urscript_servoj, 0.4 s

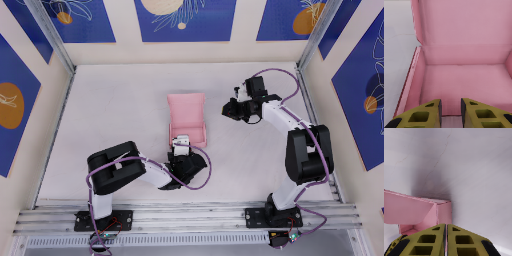R joints 11 97 66 -28 -29 27, 386 -150 113, 35 57 -75, 0 -80 -61, 3. L joints -65 110 41 26 -61 -39, 288 28 50, 94 3 -33, 4 -100 0, 20. Camera -179 -11 955, 51 -1 -86, -2 -100 0
servoj([0.1855, 1.6901, 1.1540, -0.4965, -0.5115, 0.4665]) # right
rq_move(247) # right
servoj([-1.1427, 1.9159, 0.7202, 0.4519, -1.0563, -0.6729]) # left
rq_move(201) # left

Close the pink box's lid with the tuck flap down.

servoj([0.1087, 1.9292, 1.3254, -0.4671, -0.9313, 0.4200]) # right
rq_move(255) # right
servoj([-1.1398, 1.9121, 0.7232, 0.4165, -1.0390, -0.6695]) # left
rq_move(200) # left
